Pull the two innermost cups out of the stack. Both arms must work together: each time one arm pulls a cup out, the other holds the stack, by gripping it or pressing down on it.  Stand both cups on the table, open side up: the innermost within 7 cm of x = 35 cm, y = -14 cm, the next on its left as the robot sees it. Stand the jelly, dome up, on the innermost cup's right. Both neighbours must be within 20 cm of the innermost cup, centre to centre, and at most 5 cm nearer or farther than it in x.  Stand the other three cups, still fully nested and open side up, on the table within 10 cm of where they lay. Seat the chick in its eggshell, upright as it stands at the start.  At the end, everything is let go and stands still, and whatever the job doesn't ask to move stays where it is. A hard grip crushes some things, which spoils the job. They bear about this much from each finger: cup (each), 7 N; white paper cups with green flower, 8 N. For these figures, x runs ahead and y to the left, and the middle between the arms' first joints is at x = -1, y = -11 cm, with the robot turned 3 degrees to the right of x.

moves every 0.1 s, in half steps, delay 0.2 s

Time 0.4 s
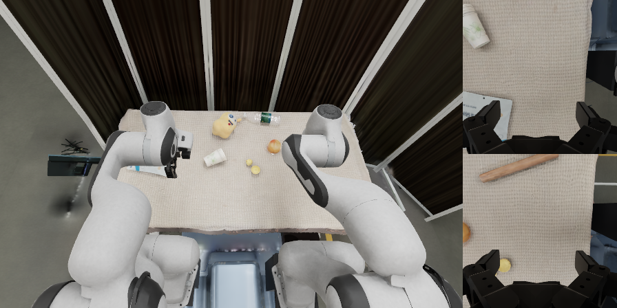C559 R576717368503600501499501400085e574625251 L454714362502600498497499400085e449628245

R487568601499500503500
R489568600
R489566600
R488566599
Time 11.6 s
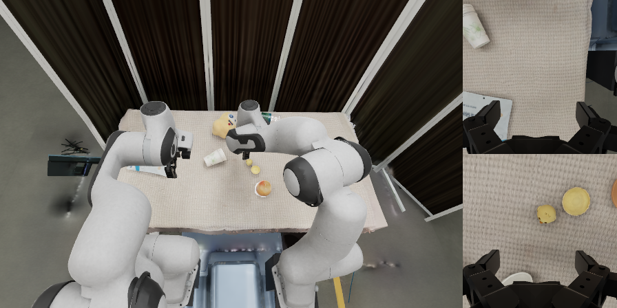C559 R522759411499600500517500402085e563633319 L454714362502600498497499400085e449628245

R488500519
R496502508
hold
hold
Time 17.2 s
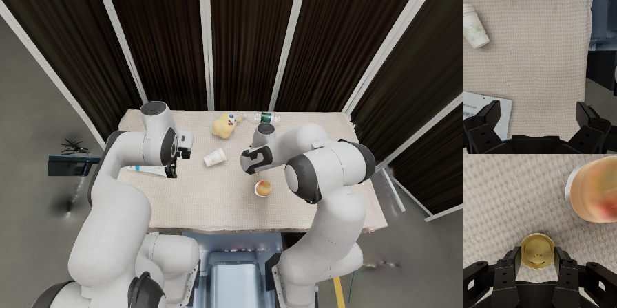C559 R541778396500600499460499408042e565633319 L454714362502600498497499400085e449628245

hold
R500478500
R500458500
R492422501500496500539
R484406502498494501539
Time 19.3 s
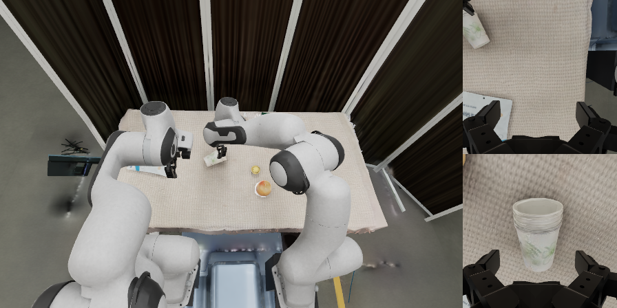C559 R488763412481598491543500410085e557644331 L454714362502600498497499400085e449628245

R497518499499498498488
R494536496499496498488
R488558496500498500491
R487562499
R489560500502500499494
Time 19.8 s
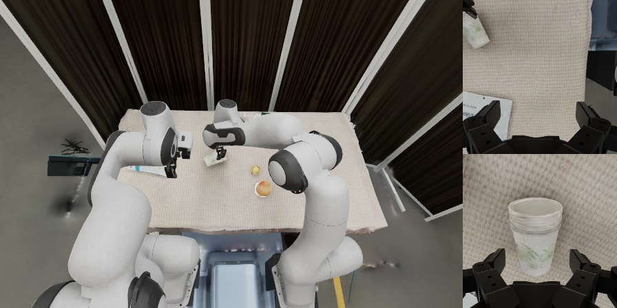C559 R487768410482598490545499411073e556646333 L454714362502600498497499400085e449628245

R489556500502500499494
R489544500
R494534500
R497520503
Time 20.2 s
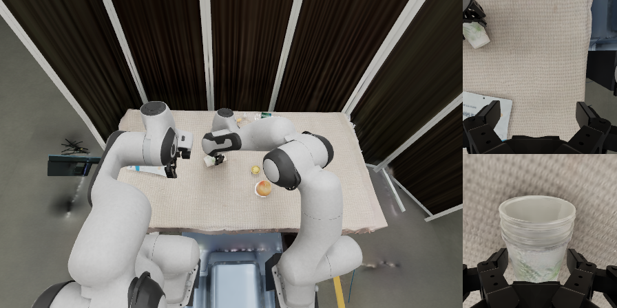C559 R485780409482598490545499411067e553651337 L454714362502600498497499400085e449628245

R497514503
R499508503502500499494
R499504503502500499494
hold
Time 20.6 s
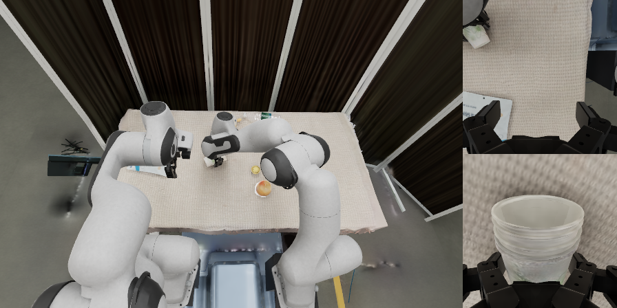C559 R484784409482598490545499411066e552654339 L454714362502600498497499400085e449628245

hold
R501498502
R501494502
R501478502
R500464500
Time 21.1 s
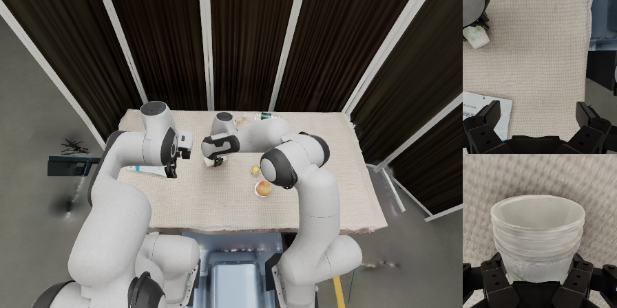C559 R484784409482598491545500411061e552653338 L454714362502600498497499400085e449628245

R501462497
R500470496
R501490497
hold
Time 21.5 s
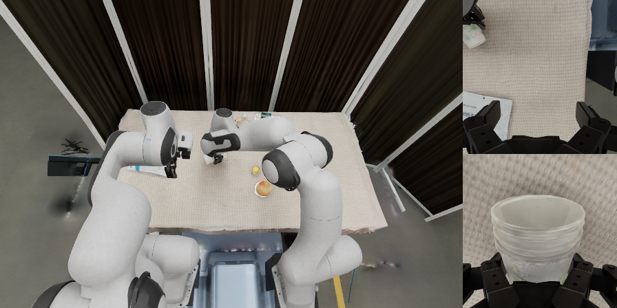C559 R484777410482598491545500411061e553650336 L454714362502600498497499400085e449628245

hold
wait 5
R500488500502488506500 L507506508499500492500
R502476499504476511500 L515512516501500485500
R510472498510460522500 L523522532501498474500
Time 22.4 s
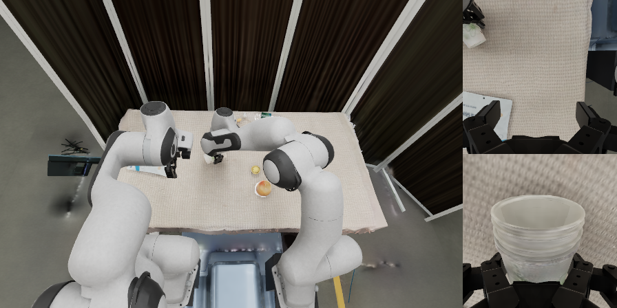C559 R484776410482598491547500412061e554649336 L454714362503600498497499400085e449628246

R515476494517448528500 L529526538501498468500
R518488491519440533500 L537530546500498460500
R521492492519436533500 L541532551501498452500
R519494495523438534500 L542534555501498451500
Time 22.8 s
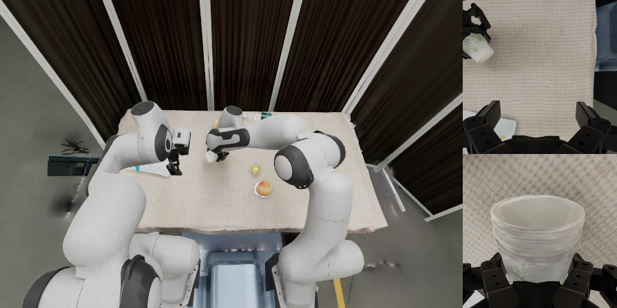C559 R486771409469595492571517432061e562647336 L459718368522598499498499400085e446625253

R518498496530440536500 L541536553501498451500
R514500491535442536500 L542532555503498450500
R514500491537442535500 L542532555503498450500
R517498494537442535500 L539532552503498450500
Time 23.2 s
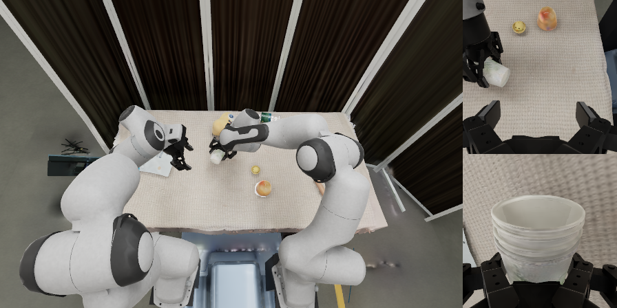C559 R490770409451587491586546476061e579650339 L467725378554584500500500400085e442622270

R517498494537442535500 L539530552501498451500
R517498494543448535500 L537530552501498452500
R517500494549454535500 L534530551502498454500
R514500491552456536500 L533528549501498457500
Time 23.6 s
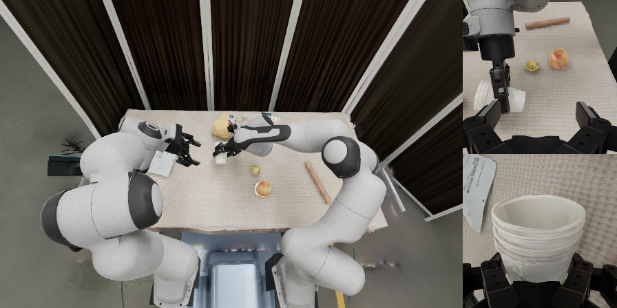C559 R493769408434575489570566527061e599660342 L475731388580559502502500400085e444622292

R513498489552454536500 L533528548502498459500
R517498494554458535500 L537530548502498461500
R517500494556460535500 L545536547502498459500
R514502491559464533500 L553538540501498468500
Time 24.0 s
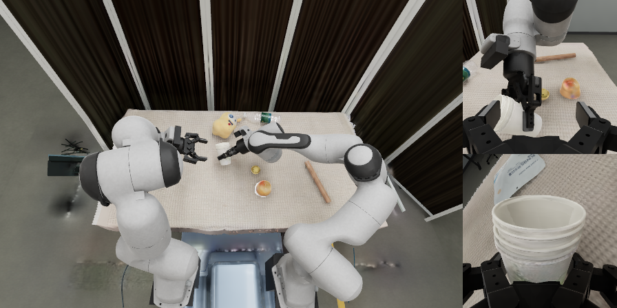C559 R496769407420559491537560571061e619678341 L483737397595532504504500400085e450629317

R514502491559468533500 L553538533502498476500
R514502493554474531500 L549528522501500487500
R514500491552474530500 L544526515501500491500
R509502495538480522500 L531522510
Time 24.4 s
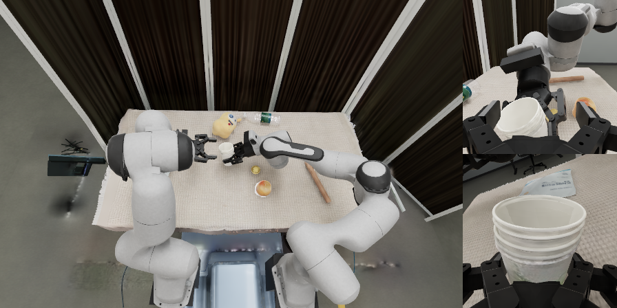C559 R500769406410542492504527596061e632700335 L494744404599512505505500400085e454640334

R505502496526486514500e502518495 L527516505
R499502496512494504500e496484508 L511508502
R497500497 L504504500
R494502496 L498504501
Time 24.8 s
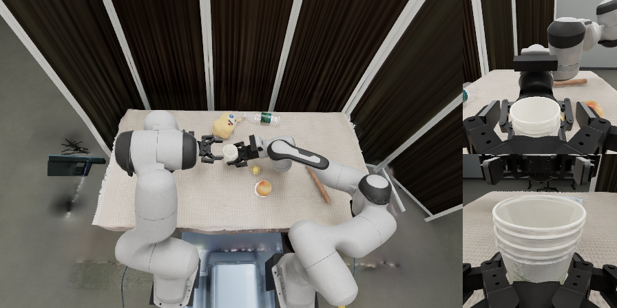C559 R502768406405531491490501600061e637713330 L500748405599509505505500400085e456643338

R495506493
R498504494
R498504494
R499504496
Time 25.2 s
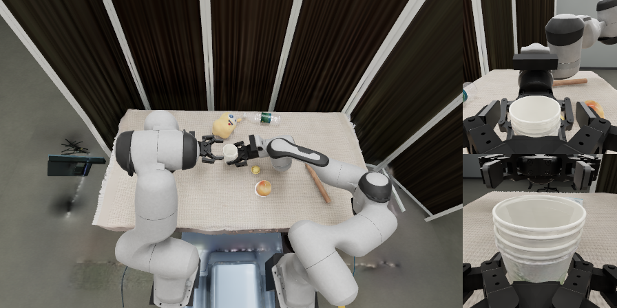C559 R502768406405531490490501600061e636711331 L500748405599509505505500400085e456643338

hold
hold
hold
L518504504499500498492
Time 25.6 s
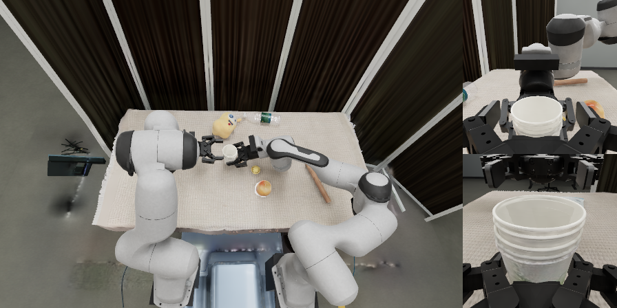C559 R502769405405531490490501600061e636711331 L500748406599509505505500400085e456644338

L536510506497500499492
L555514505497500499495
L560514505
L549506505498500501489
L536504504499500503489
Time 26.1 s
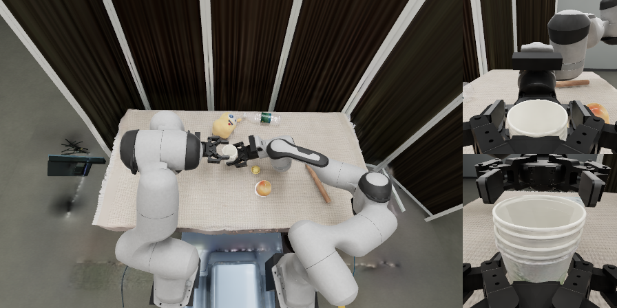C559 R502769405405531490490501600061e636711331 L508750406600508505505499400077e458645339

L520500503500500500488
L515498501
L508498499500500500494
L502500499500500500494
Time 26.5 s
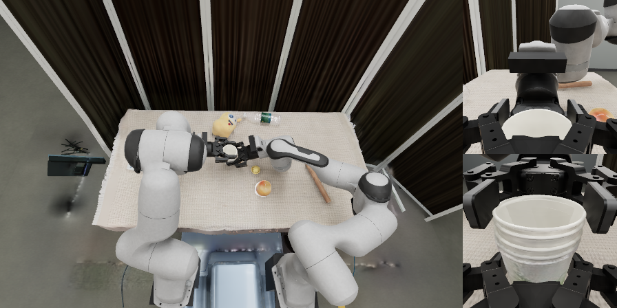C559 R502769405405531490490501600061e636711331 L515751407600508505505499400066e461645339

L500500500500500500495
hold
hold
hold
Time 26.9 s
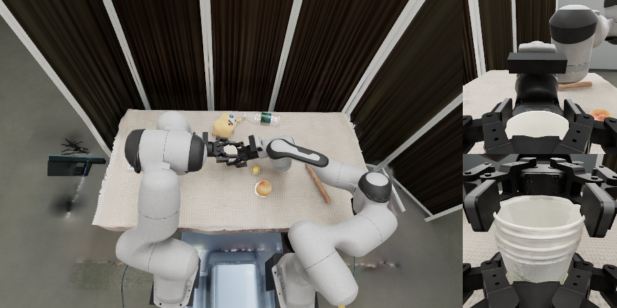C559 R502769405405531490490501600061e636711331 L515751407600508505505499400060e461645339

hold
L500484500
L500468500
L500444500
L499432496
L499422496
L500418496
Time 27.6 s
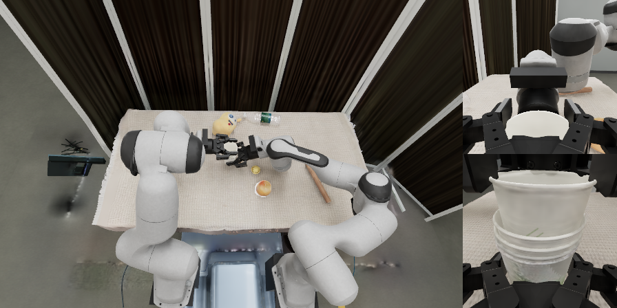C559 R502769405405531490490501600061e636711331 L516743408600507505505499400060e460641335

L500432496
L500452496
L499482496
L499496496
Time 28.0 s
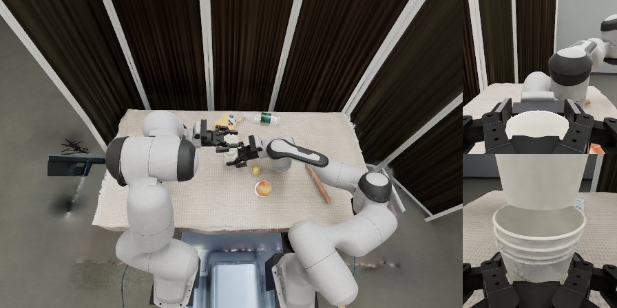C559 R502769405405531490490501600061e636711331 L516728408600508505505499400060e457633325

hold
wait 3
L507502478499498503500
L512502459501496502500
L520504428500494500500
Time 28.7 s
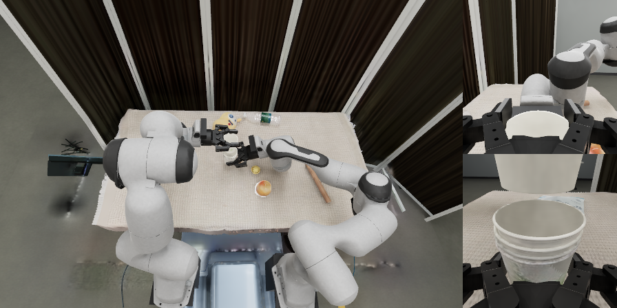C559 R502769405405531490490501600061e636711331 L515726407600508505505499400060e457632323

L525506412502490499500
L529512395502490499500
L533510387503488501500
L529528400501490502500
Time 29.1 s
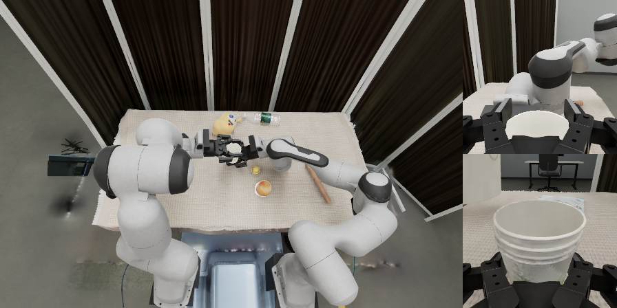C559 R502769405405531490490501600061e636711331 L519728392599509509509499400060e456627314

L525546412500490500500
L517570442502494499500
L512582463
L507586489
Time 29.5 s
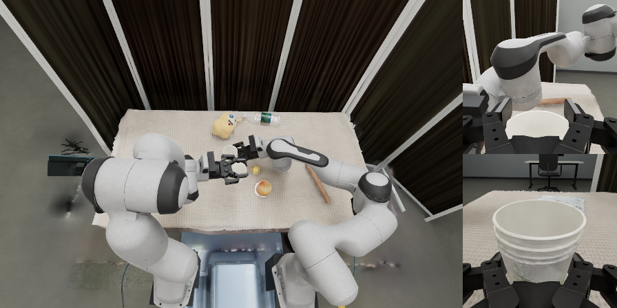C559 R502769405405531490490501600061e636711331 L525735371598509515516499401060e455624306

L506582498
L502578506
L501572504
L501554504
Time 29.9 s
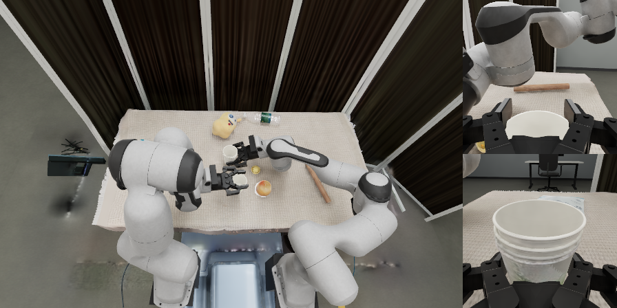C559 R502769405405531490490501600061e636711331 L526752368598510516516500401060e462631321

L501540504
L501522504
L501516502
L501508502499498498520
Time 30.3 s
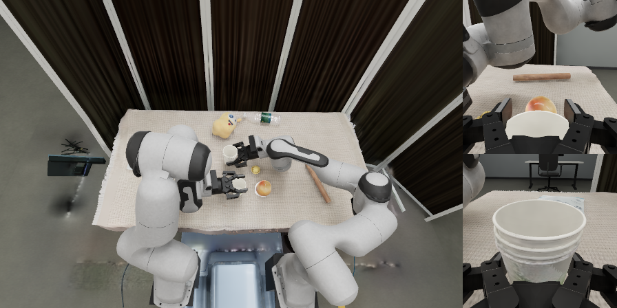C559 R502769405405531490490501600061e636711331 L526763368598509516516500401060e465639331

L499502503499498498520
L499500503499498498517
L501500502500500500508
hold
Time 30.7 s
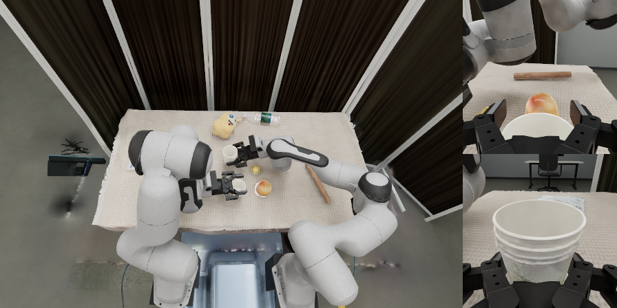C559 R502769405405531490490501600061e636711331 L526764368598509517517500401076e466641333

hold
hold
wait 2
L500480500
L500458500
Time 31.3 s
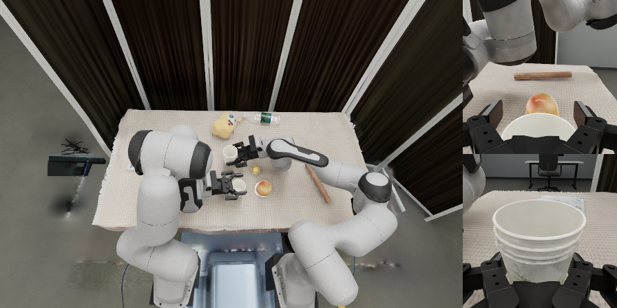C559 R502769405405531490490501600061e636711331 L526764368598509517517500401080e465640332

L487430516500500500505
L474420533500502500505
L449446568499504503500
L436476590499506503500
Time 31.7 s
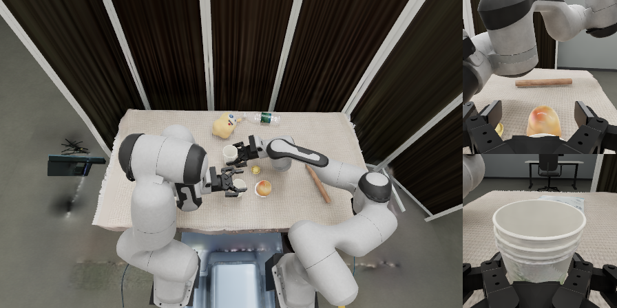C559 R502769405405531490490501600061e636711331 L525755371598509517517500401083e463635327

L432494603499508503500
L435494599498510501500
L442490590497508503500
L445490582498506501500
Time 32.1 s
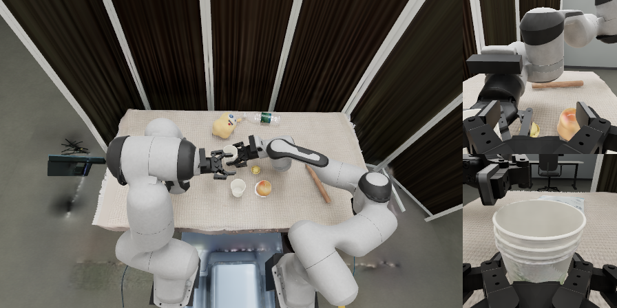C559 R502769405405531490490501600061e636711331 L512749389599511513513500401085e457635327

L460494560498506501500
L471498543
L488498519
L499498503
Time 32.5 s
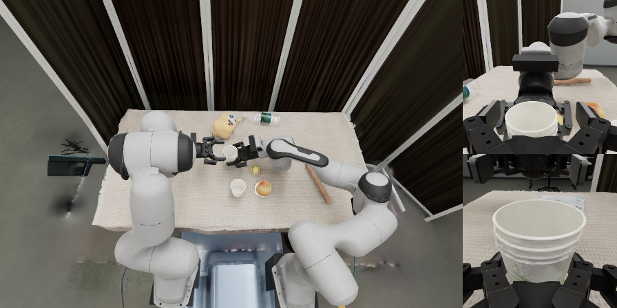C559 R502769405405531490490501600061e636711331 L502747405599512509509499400085e454639334

L502500495
hold
hold
hold
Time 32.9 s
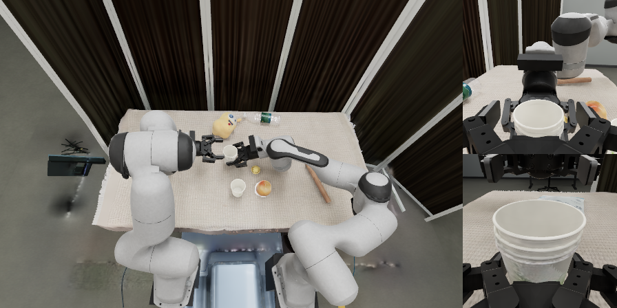C559 R502769405405531490490501600061e636711331 L501747406599512509509498400085e454641335

L518510502500500500494
L535522502500500500494
L553532506500500500495
L559532508
L548516510500500500488
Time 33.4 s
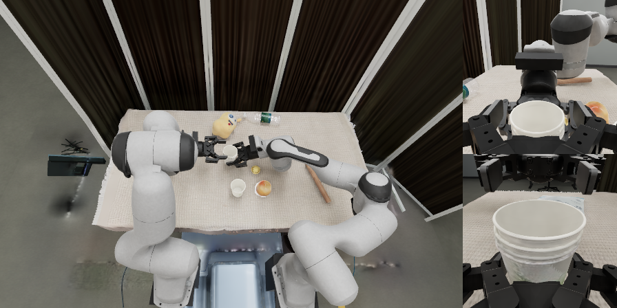C559 R502769405405531490490501600061e636711331 L505749406599512508508498400079e456641336

L539506507501498502489
L524500506500498500489
L516500503
L507500502500500500495
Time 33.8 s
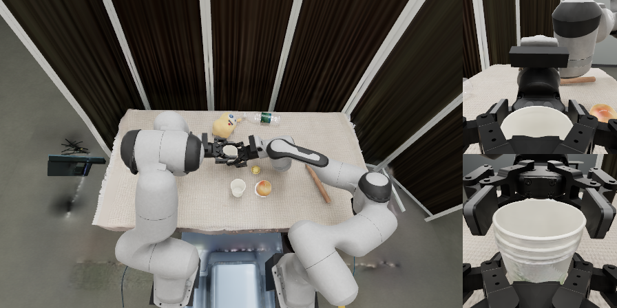C559 R502769405405531490490501600061e636711331 L515753407599512508508498400068e459644338

L501502502500500500495
hold
hold
hold
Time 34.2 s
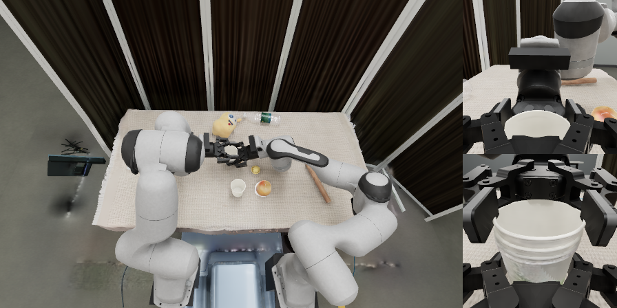C559 R502769405405531490490501600061e636711331 L516752407599512508508498400062e460643337

hold
L500486500
L500470500
L500444500
L499430498
L499420496
L499416496
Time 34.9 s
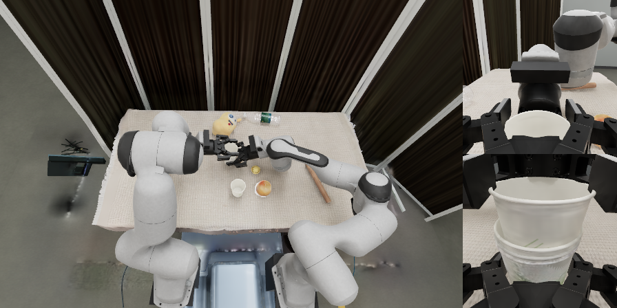C559 R502769405405531490490501599061e636711331 L516745408599512508508498400062e459640333

L499432496
L499450496
L500480496
L501494497
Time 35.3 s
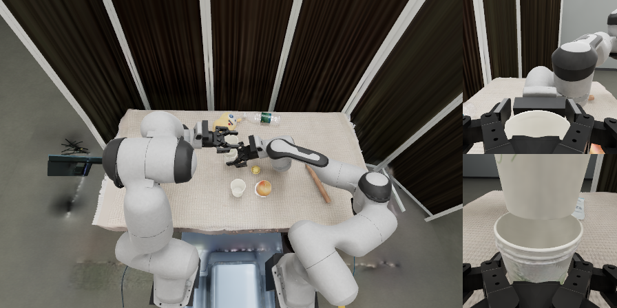C559 R502769405405531490490501599061e636711331 L516730408599512508508499400062e456632324

hold
hold
hold
hold
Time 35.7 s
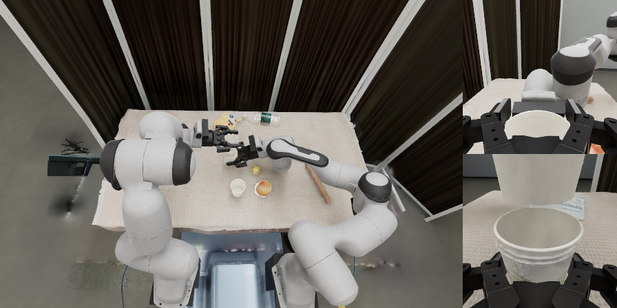C559 R502769405405531490490501599061e636711331 L516728407599512508508498400062e456631322

R493500503 L490500478
R487500505 L482500458
R476500509 L467498423503502501500
R470500511e474478529 L458494405
R462500512e468474535 L450496389500502500500
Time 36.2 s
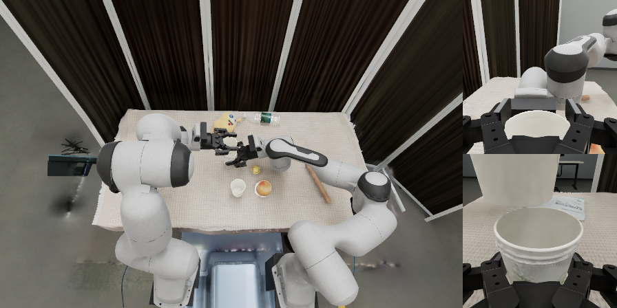C559 R500769406406531490490501599061e635710332 L514729402599513508508498400062e455629318

R461502515 L448498383502502499500
R459506515 L452516390
R463512514 L455534402502504499500
R472516511 L470564432
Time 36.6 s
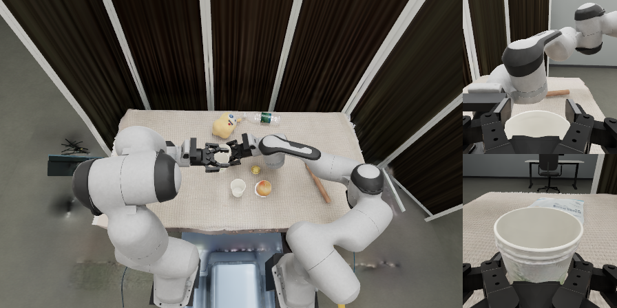C559 R493768408406531490490501599061e629707338 L504729380599513507507499400062e449624307

R478520508e475498520 L480580458
R489524504e482496513 L494592485
R497524503 L499588498
R501518502 L500580506
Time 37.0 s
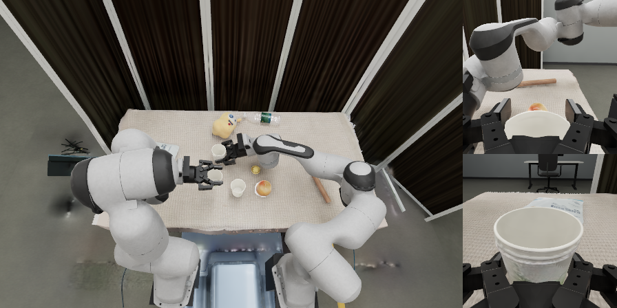C559 R487771409405531490490501599061e625709341 L498742366599513505505500400062e448626312

R501516502 L500578504
R498514501 L499562503
R498512501 L501544504
R498510501 L502524506
